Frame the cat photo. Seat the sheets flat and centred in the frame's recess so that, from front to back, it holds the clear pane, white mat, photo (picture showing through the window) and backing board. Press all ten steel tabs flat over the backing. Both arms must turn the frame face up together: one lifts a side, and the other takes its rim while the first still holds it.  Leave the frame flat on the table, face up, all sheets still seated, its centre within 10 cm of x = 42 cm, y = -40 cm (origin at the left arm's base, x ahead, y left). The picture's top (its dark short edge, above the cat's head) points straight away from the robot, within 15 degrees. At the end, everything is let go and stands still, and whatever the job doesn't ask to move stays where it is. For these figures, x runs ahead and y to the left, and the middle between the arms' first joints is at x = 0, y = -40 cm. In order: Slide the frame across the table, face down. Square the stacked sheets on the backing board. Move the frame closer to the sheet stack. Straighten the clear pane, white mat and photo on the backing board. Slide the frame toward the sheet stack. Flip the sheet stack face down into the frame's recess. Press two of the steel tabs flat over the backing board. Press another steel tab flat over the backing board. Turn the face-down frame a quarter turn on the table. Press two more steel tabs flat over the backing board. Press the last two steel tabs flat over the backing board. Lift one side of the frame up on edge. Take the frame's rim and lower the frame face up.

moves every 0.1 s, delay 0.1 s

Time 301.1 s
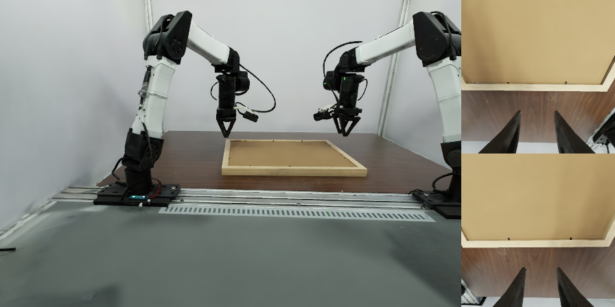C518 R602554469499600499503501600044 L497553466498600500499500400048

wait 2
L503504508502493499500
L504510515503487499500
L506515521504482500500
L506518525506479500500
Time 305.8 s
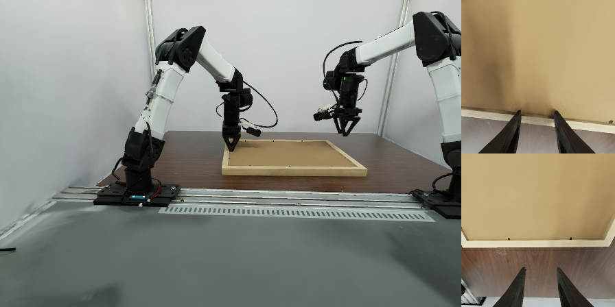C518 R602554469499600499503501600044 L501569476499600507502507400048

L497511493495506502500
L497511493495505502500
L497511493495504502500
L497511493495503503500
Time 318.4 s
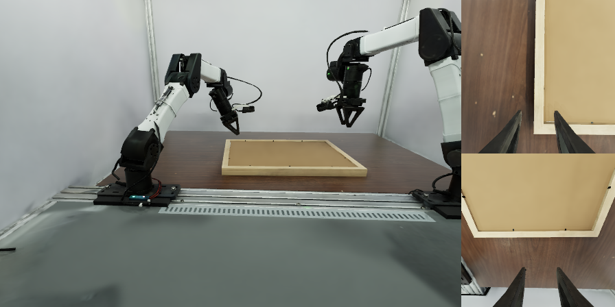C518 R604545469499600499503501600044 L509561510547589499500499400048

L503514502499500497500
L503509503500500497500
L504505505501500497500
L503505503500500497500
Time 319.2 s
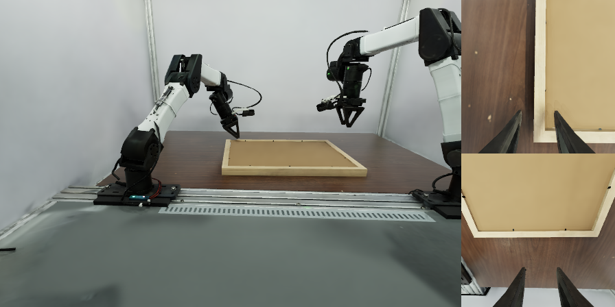C518 R604545469499600499503501600044 L509564510547588499500499400048

L501501502
L501502501
L500502500
L500503499
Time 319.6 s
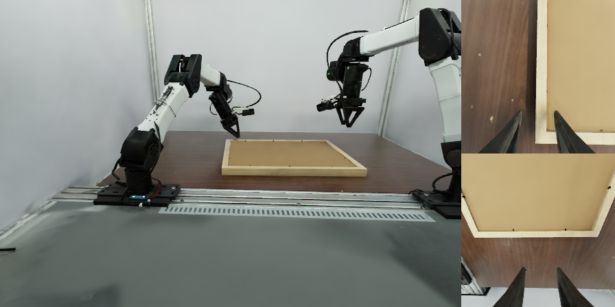C518 R604545469499600499503501600044 L509564510549587499500499400048

L500503499
L500503499
L500503499
L500502499
L500502499
R500500500 L500502499
L500502500
R500501499 L500502499
L500502499
L500502500
L500502499
L500502499
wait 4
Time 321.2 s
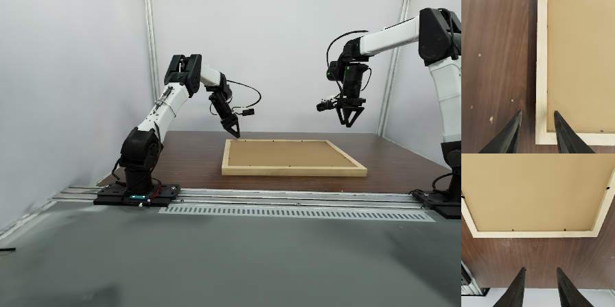C518 R604545469499600499503501600044 L509564510549587499500499400048

R501501498
hold
hold
hold
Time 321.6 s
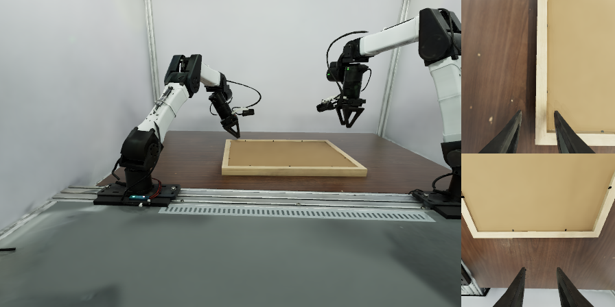C518 R604546469499600498503502600044 L509564510549587499500499400048

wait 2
L499505497
L499509495
L499510495
L501503501
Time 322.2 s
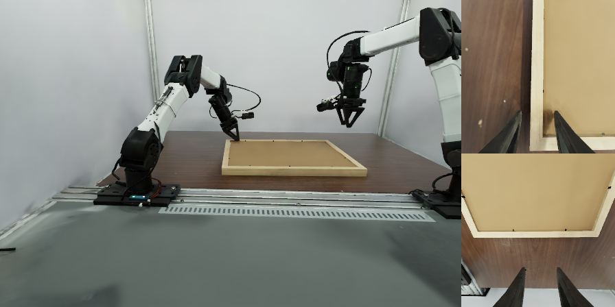C518 R604545469499600499503501600044 L508569508548587495500495400048

L501500505504500499500
L501502505504500500500
L500505504503500501495
L499507504502500502495
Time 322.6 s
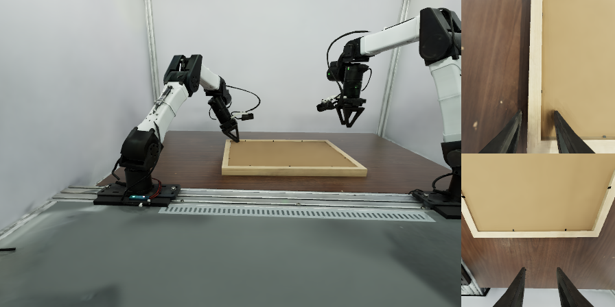C518 R604545469499600499503501600044 L509569508550587496500495400047

L498507504502500502495
L497507504503499503500
L498507504503499503465
L497507504503499503466
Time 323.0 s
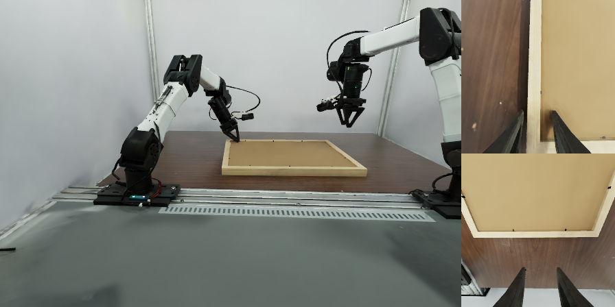C518 R604545469499600499503501600044 L509569507551586495500495400031

L497507505503500503478
L496508499500500504492
L496508499500500504492
L496508499500500504492
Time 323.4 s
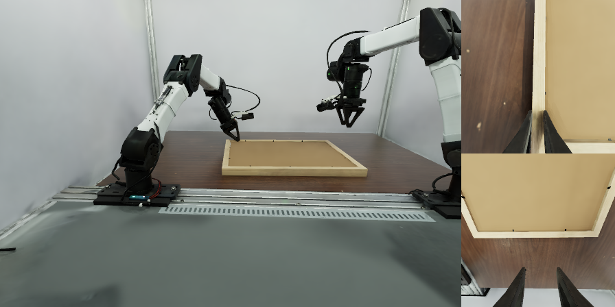C518 R604545469499600499503501600044 L509569509551586498500497400018

L496508499500500503490
L497507499500500503490
L497507499500500503490
L497507499500500503490
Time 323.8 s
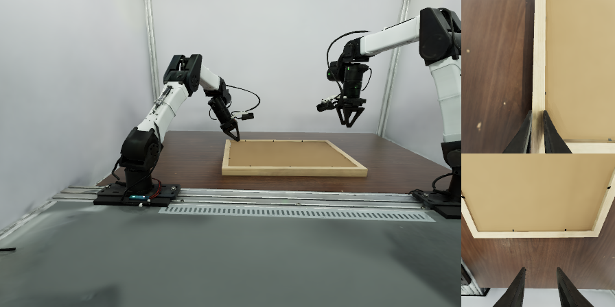C518 R604545469499600499503501600044 L509569509551586498500497400018

L497507499500500503490
L497507499500500503490
L497507499500500503490
L497507499500500503490
L497507499500500503490
L497507499500500503490
L497507499500500503490
L497507499500500503490
L497507499500500503490
L498501500
L499495501501500502490
L498492501
L499488501
L495488498501498502490
L492487495502495502490
L485488487501490502490
L478488481501486502490
L473488474500480502490
L470488471500476502490
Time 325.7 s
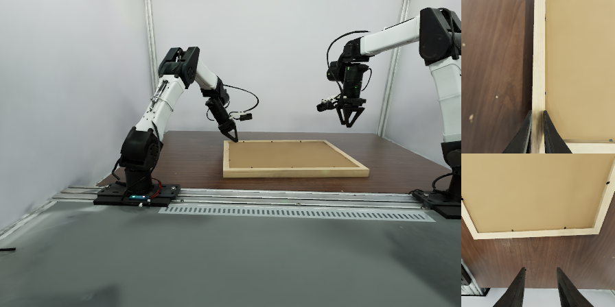C518 R604545469499600499503501600044 L506569503550587501505498400018

L500500500500500500490
L500500500500500500490
L509501516499505500490
L504500508
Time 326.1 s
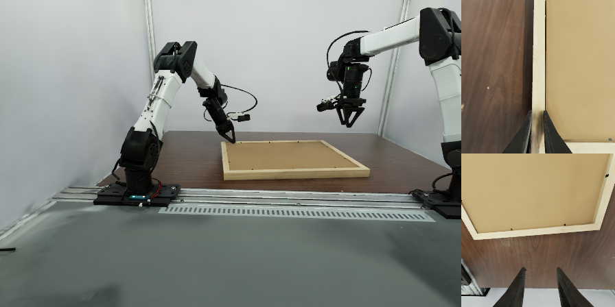C518 R604545469499600499503501600044 L505569502549587502507498400018

L501501503
L501500503
L500499502500499499490
L498498501
L495497497500496499490
L492496493500493499490
L488495486500490500490
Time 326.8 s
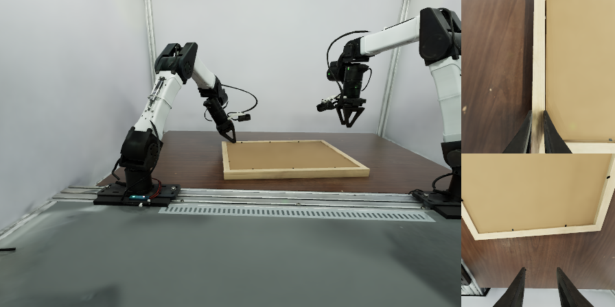C518 R604545469499600499503501600044 L505569501550587504507500400018

L484494481499486500490
L480494478498483501490
L479494477498480501490
L478494476497478501490
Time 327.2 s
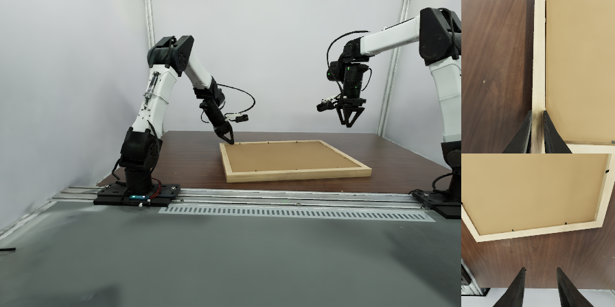C518 R604545469499600499503501600044 L502569494551586509515501401018

L477494476497475501490
L478493476497474501490
L479493477498473501490
L484493486498477501490
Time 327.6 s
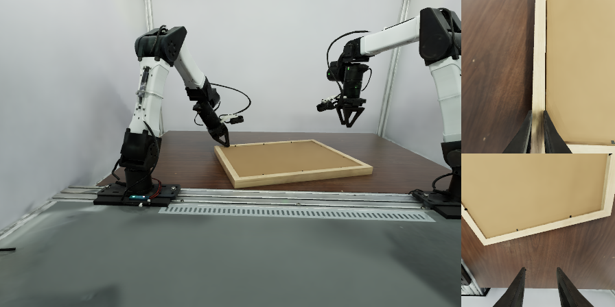C518 R604545469499600499503501600044 L496569485549586515529500404018

L486493489498477501490
L488493491499479501490
L488493489499479501490
L488493490499480501490
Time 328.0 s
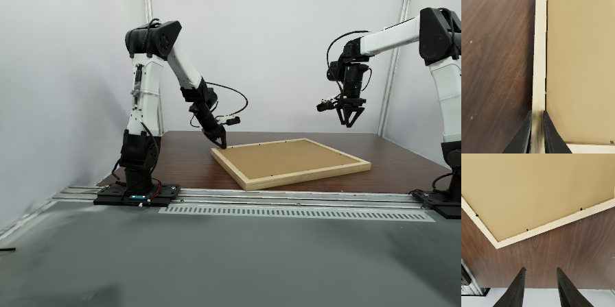C518 R604545469499600499503501600044 L494569479547586520540499408018

L489493494499481501490
L490493496499482501490
L490493497500483501490
L490493499500485500490
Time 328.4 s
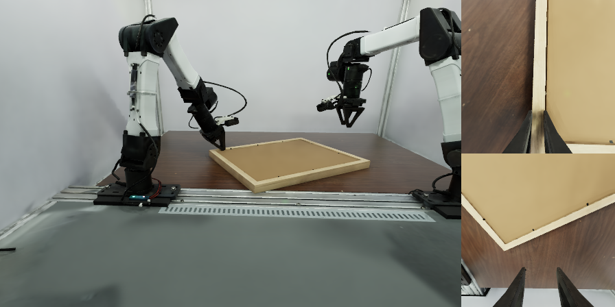C518 R604545469499600499503501600044 L493569476545587522547499412018

L490493499500485500490
L491493499500485500490
L492493500500486500490
L492493502500487500490
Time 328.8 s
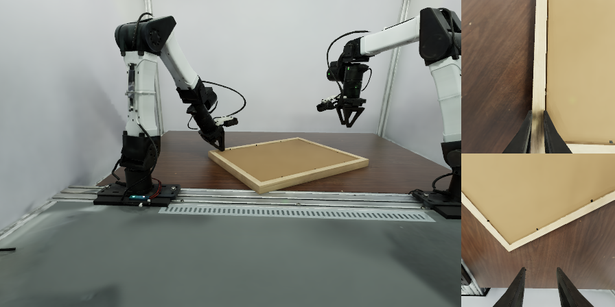C518 R604545469499600499503501600044 L492569474544587524550499414018

L493493505500488500490
L493493505500489500490
L493493505500489500490
L493493505500489500490
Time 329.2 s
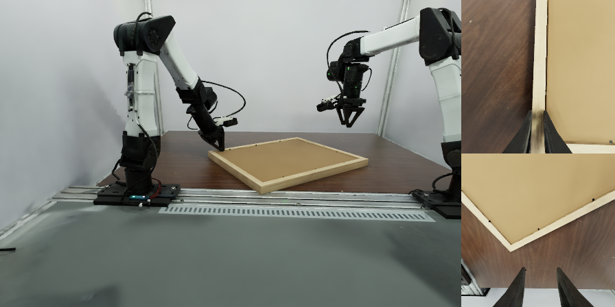C518 R604545469499600499503501600044 L492569473543587524551498414018

L494493505500489500490
L495493506501491500490
L497493507501493500490
L499493508502495499490
